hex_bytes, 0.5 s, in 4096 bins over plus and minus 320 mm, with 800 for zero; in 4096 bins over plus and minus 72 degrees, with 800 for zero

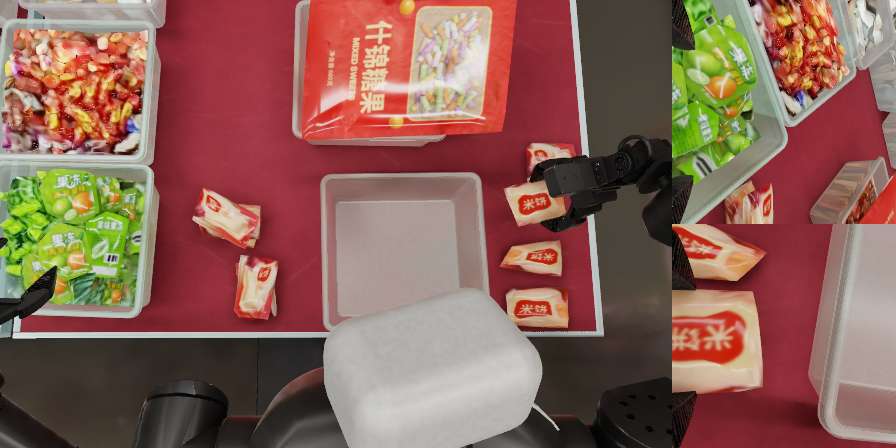R 389 1020 221, -30 95 -4, -20 -2 98, 74. L -500 889 111, 36 61 71, 88 3 -47, 92. Camera 1124, 0 99 17, 100 0 0

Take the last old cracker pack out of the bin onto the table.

6E87F49AD7AD7FF9073BB800800800800800800000
